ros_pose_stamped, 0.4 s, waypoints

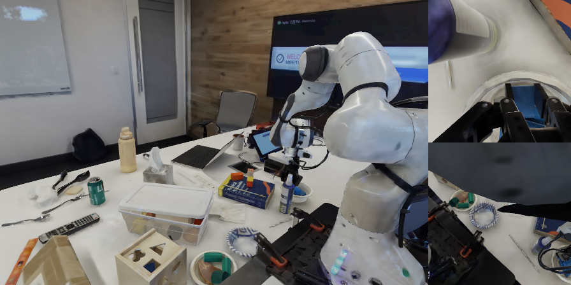R 399 -399 60, -14 19 -97, 93 -30 -19, 28. Camera -93 563 667, 69 -64 -35, -67 -74 4
pose: {position: {x: 0.3985, y: -0.3986, z: 0.0599}, orientation: {x: -0.806, y: -0.580, z: -0.001, w: 0.119}}
gripper: {position: 0.0278}

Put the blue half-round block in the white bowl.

pose: {position: {x: 0.3728, y: -0.3900, z: 0.0754}, orientation: {x: -0.814, y: -0.568, z: -0.054, w: 0.110}}
gripper: {position: 0.0000}
